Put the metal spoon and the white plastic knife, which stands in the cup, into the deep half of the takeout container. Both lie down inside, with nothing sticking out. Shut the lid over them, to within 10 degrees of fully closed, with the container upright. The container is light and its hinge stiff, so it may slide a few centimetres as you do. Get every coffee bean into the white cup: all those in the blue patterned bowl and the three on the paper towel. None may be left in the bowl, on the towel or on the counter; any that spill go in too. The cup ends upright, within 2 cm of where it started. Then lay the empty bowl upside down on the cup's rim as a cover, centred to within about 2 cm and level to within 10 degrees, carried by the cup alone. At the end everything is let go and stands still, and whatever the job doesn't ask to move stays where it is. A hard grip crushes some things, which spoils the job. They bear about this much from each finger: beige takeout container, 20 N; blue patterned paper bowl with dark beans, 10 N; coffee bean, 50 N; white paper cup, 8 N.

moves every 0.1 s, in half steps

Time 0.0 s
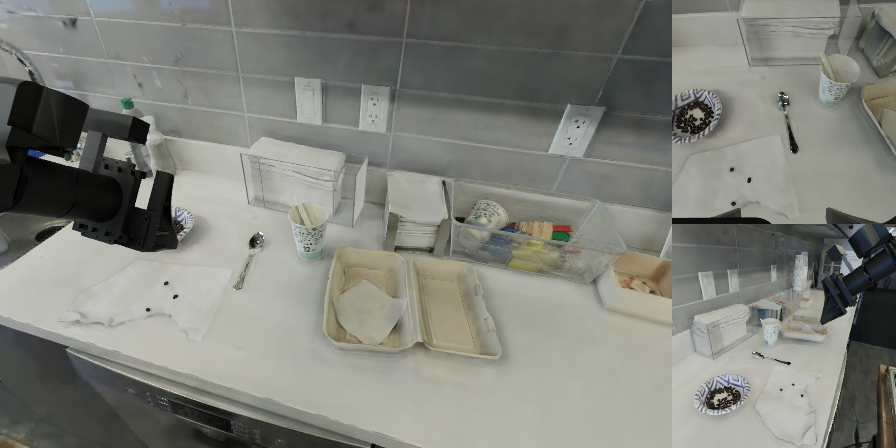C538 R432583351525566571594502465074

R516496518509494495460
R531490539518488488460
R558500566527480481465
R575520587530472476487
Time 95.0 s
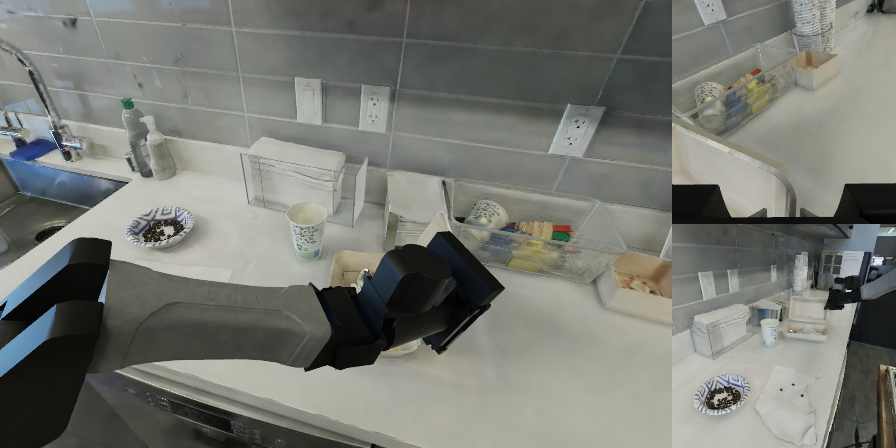C538 R547608336580534549546516413029

R467574502490498527500
R476560501493498521500
R480550497494498515500
R484542500496498514500
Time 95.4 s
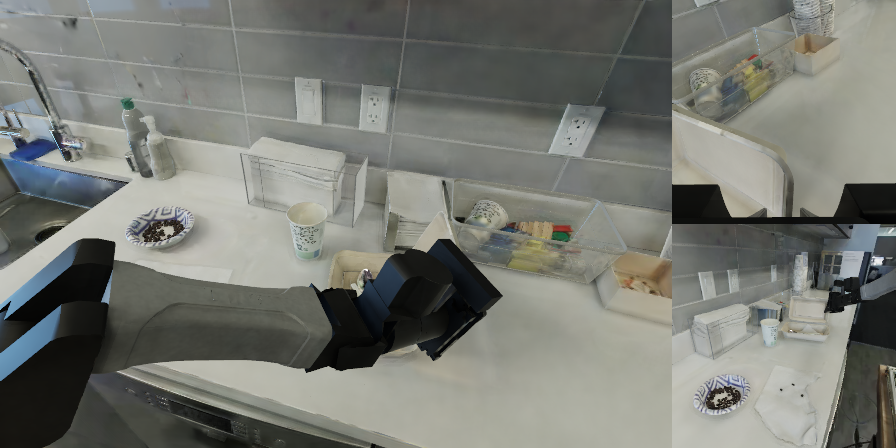C538 R545613335578540548545517412029

R484542500496498514500
R484540500496498512500
R486538500496500512500
R488530500497500510500
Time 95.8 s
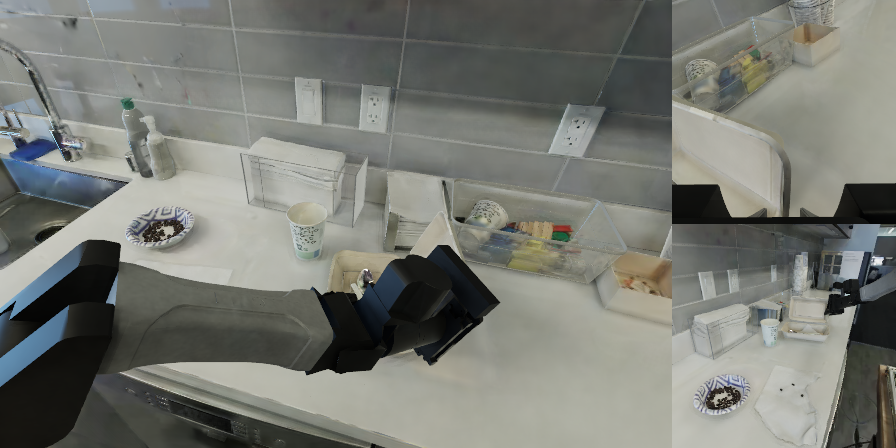C538 R544617335576544547544517412029

R494516503
R497502504
R499494504
R502490502
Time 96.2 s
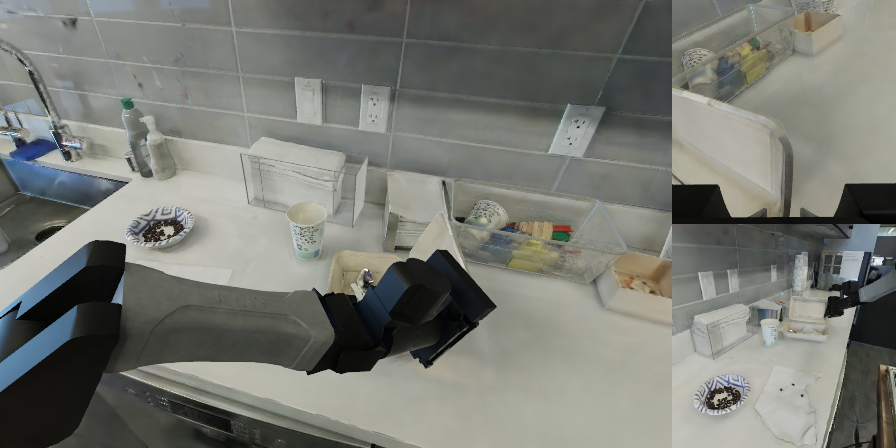C538 R543619335575547547544518412029

R504492501
R504492499
R504492499
R504492499
R504492499
R502492500
R502492500
R502492500
R502492500
R502492500
R502492500
R502492500
R502492500
R502492500500500498478
R502492500500500498478
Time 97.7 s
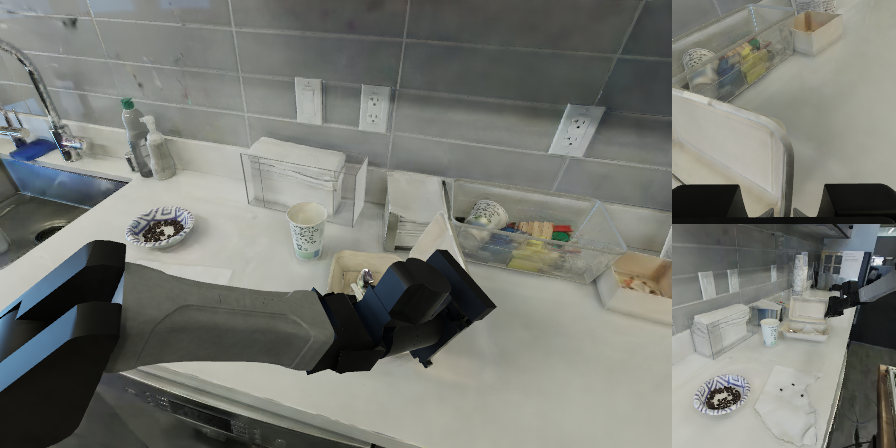C538 R543619335575546547544518412011

R502492500500500498491
R502496500
R500496500
R500496500
R500496500
R500496500
R500496500
R500496500
R502496500
R500496500
R504462501500498474500
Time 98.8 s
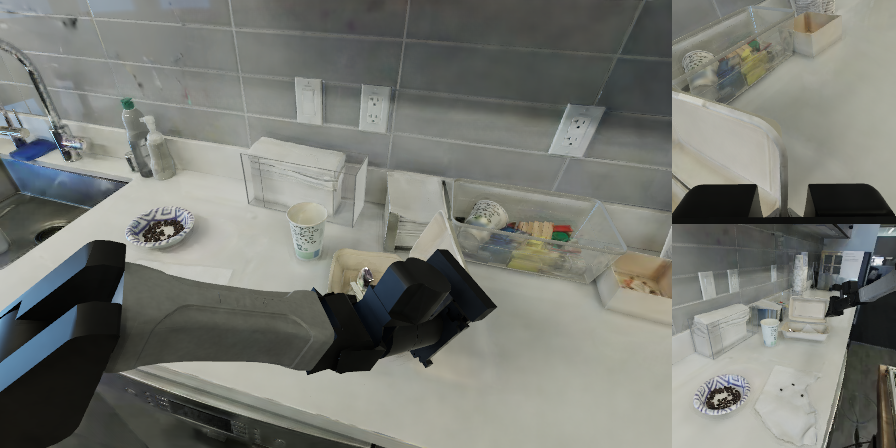C538 R543618335575546547544518412006

R506428501501498450500
R498430500500500441500
R495434503502502440500
R495444503502504442500
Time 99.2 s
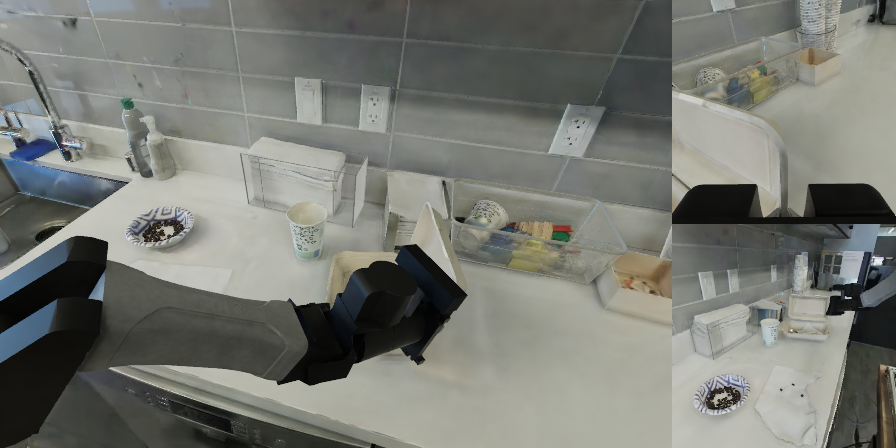C538 R541614336583530548549506413006

R494452501502504444500
R492474499501504450500
R490490501500504454500
R490494501499504462500
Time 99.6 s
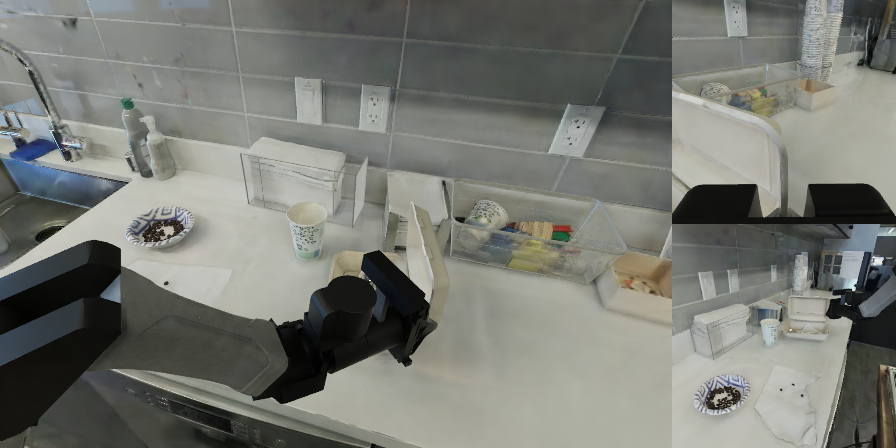C538 R538613336587512547548494413006

R492502499500504470500
R496516497502504486500
R497532495502504498500
R499536496
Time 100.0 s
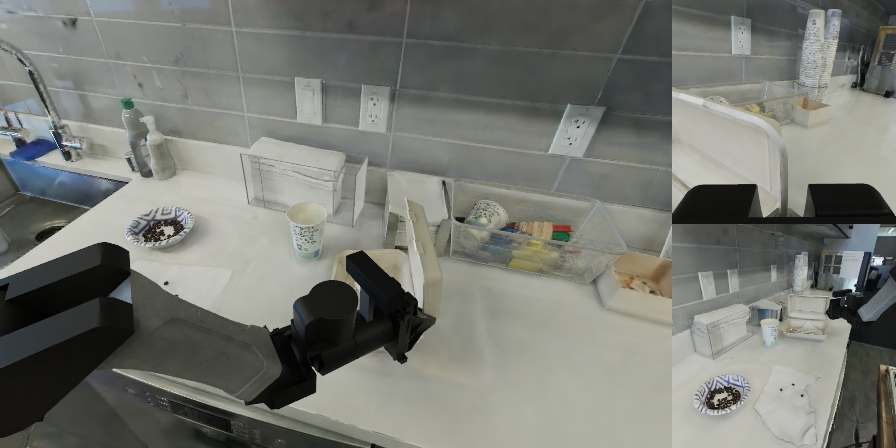C538 R537611336588503547547490412006

R498538498501502506500
R496540497501502506500
R496540497501502506500
R496540497501500506500
R496540497501500506500
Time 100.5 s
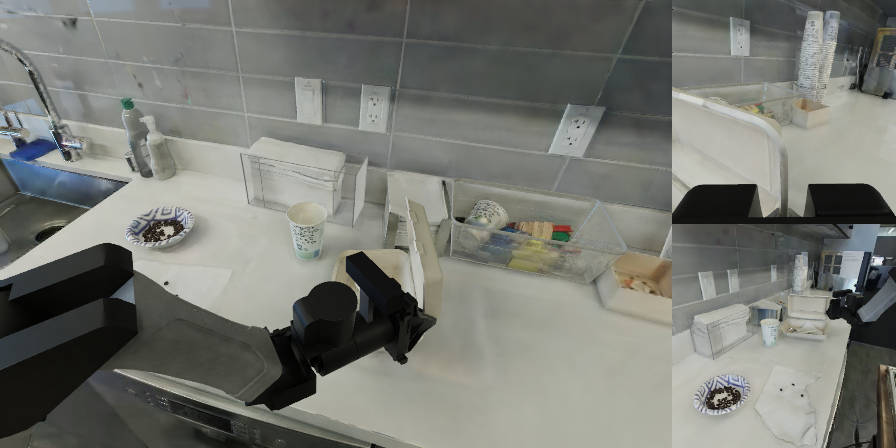C538 R538611336589503546546490412006

R496538497499500508500
R496528499499500506500
R498512502
R498504502
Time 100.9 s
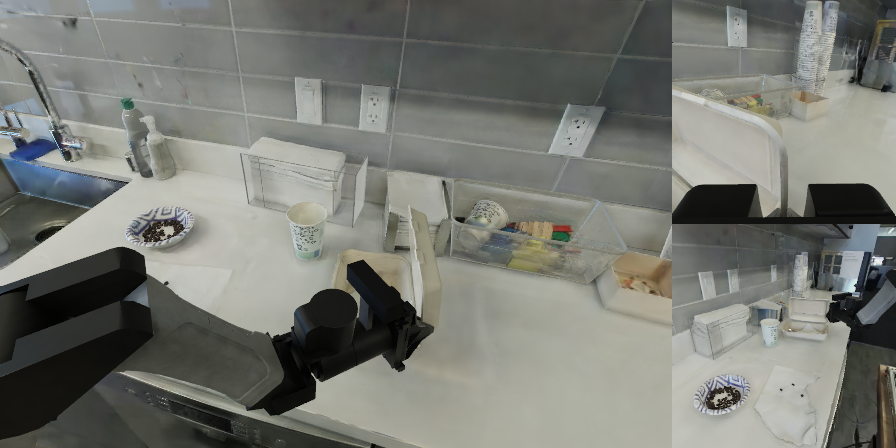C538 R537615335589505545546490412006

hold
hold
hold
hold
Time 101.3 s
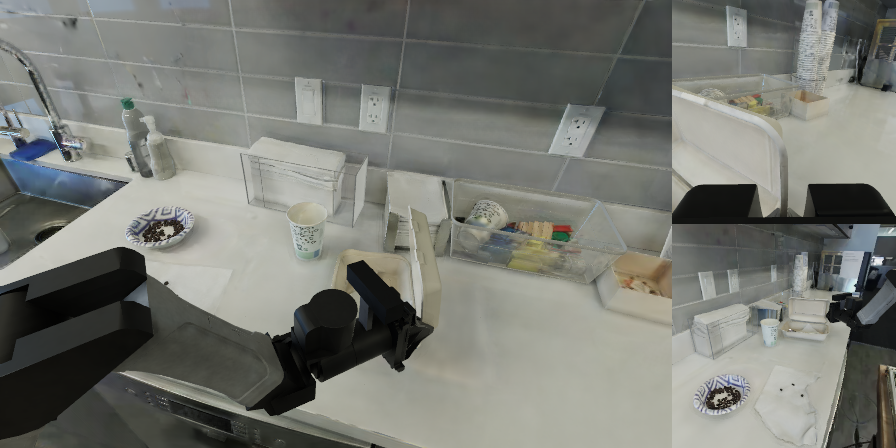C538 R537615335589505545546490412006

R500502502500498502524
R500502502500498502524
R500502502500500502514
hold
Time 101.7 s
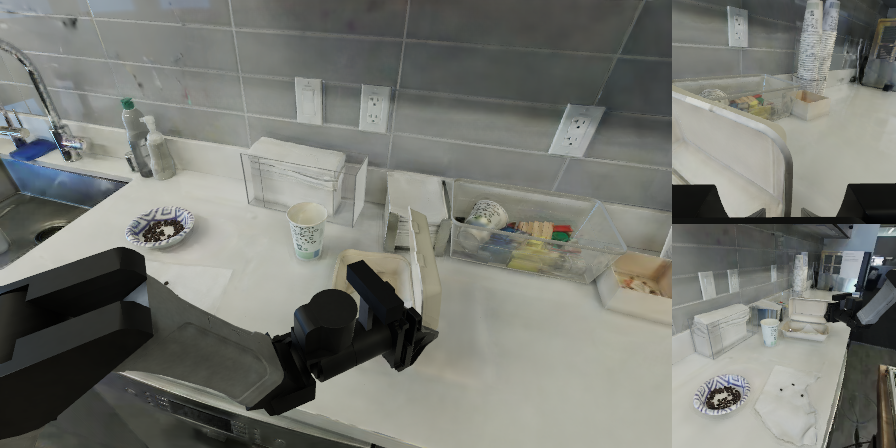C538 R537615336589505546546491412030

hold
hold
hold
hold
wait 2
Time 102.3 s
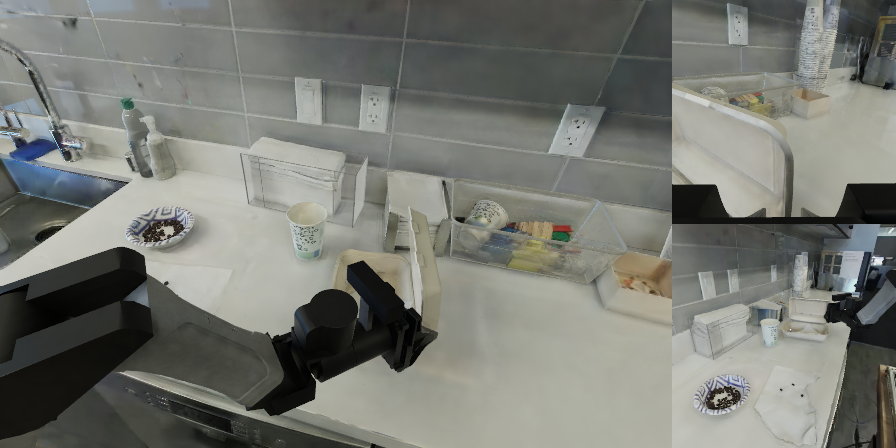C538 R537616336589506546546491412030

hold
R479494489
R457492476
R452472465499498504500
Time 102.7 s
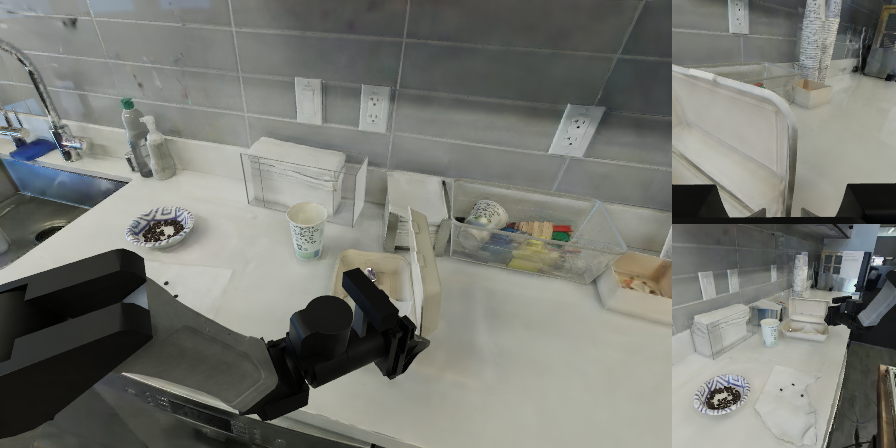C538 R533621334588512546547491412030

R463432461499496506500
R499372462497494510500
R518350456493492519500
R533358454488490531500
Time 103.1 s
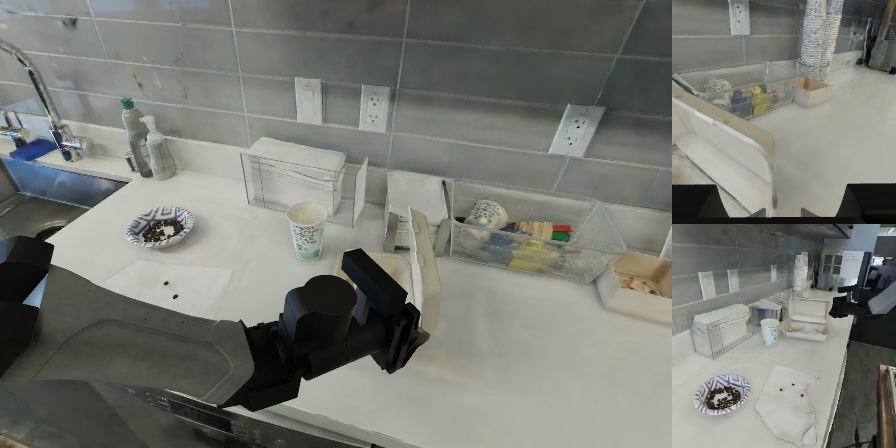C538 R533605329586518548549493413030

R528382457482488542500
R512434484479486550490
R501478506477486553490
R503528537479486554500
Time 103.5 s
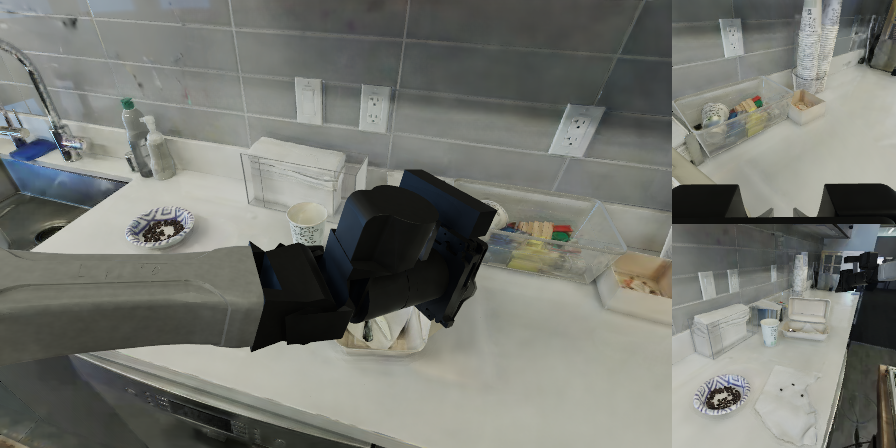C538 R542581328582528549552495415019

R506570557479488554500
R498588570479488550500
R494576572482490542500
R483550550486496528500
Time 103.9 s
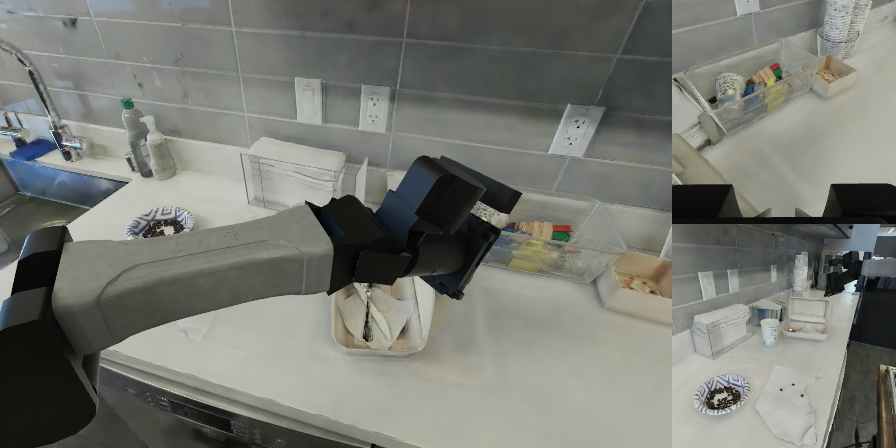C538 R545591341570549552559500419020

R480530526492500517500
R479518503495504509500
R490510497497504504500
R497506494
